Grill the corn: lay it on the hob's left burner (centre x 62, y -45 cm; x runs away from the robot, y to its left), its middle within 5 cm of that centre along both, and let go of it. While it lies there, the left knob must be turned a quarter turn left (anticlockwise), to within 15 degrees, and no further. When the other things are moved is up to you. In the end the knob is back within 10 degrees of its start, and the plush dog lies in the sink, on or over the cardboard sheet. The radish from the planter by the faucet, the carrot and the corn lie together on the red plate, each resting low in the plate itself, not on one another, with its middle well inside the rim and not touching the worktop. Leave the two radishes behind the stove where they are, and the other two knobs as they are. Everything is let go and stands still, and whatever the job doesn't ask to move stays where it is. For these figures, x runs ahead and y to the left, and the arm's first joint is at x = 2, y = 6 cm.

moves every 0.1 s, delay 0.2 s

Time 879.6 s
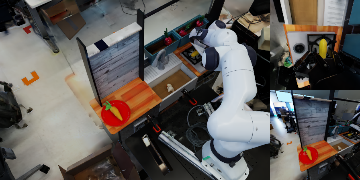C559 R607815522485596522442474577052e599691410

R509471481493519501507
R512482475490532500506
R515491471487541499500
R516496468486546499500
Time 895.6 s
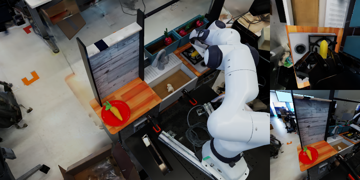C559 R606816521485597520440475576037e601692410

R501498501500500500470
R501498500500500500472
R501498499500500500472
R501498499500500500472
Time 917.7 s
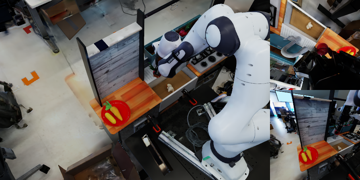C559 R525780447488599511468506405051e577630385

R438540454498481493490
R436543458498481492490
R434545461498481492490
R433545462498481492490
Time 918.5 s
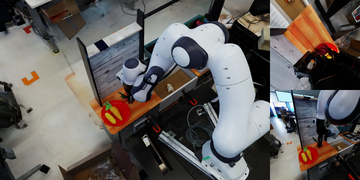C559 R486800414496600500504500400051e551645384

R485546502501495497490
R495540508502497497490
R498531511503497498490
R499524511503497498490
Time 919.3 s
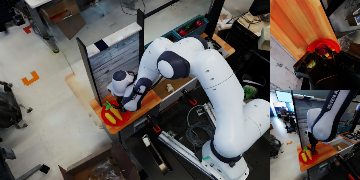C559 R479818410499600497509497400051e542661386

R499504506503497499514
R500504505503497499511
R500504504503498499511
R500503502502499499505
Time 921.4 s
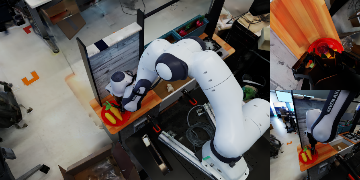C559 R477816413499600501512501401062e542659384

R517432471498500498523
R520439469498501497514
R520454473498501497505
R519466478498501497500
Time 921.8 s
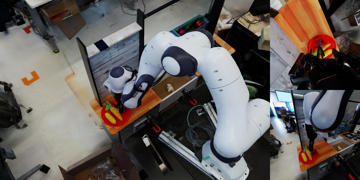C559 R476799408498600502513502401088e545648381

R517479483497501498500
R514486488497501498500
R512491490497501498500
R510492492497501498500
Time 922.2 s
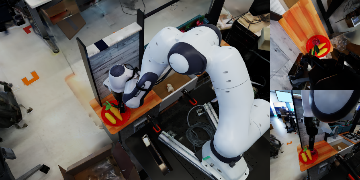C559 R478793405499600502513503401088e548641377

R509492492497501498500
R508492492497501499500
R507492494
R506493496
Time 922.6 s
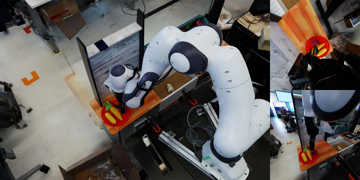C559 R479793404499600501511501401088e549640377

R504496498
R502498499
hold
R499502500
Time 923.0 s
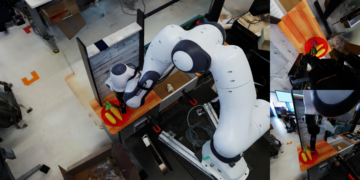C559 R481790403500600500512500401088e550638377

R498502501
R498502501
R498502501
R498502501
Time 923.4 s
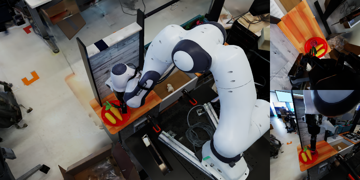C559 R481791402500600499512499401088e550638377

R498502501
R498502501
R498502501
R498502501
R498502501
R498502501
R498502501
R498502501
R498501501
R498501501
R498501501
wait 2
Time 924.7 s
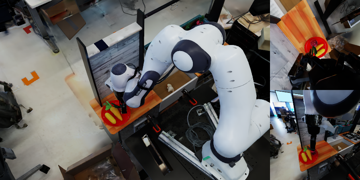C559 R481791403500600499512499401088e550638377

done
